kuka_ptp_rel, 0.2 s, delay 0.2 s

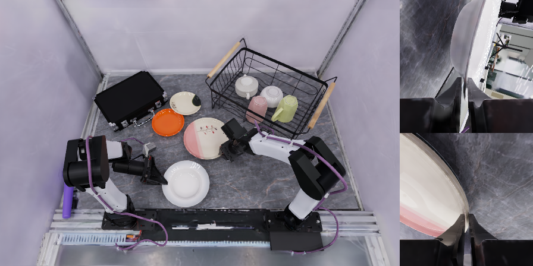R joints 38 97 54 -26 4 95, 266 -53 41, 31 18 -93, -78 -51 -36, 6. L joints 9 98 32 -48 65 26, 138 176 62, -4 -93 -38, 0 -38 93, 5. Camera -154 7 969, 49 3 -87, 2 -100 -3

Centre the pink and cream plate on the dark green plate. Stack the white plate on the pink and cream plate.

R: PTP_REL {A1 -0.06, A2 0.06, A3 0.14, A4 -0.16, A5 0.17, A6 -0.32}
R: GRIP(21.4)
L: PTP_REL {A1 0.23, A2 -2.28, A3 0.95, A4 -2.82, A5 0.35, A6 -0.36}
L: GRIP(0.0)
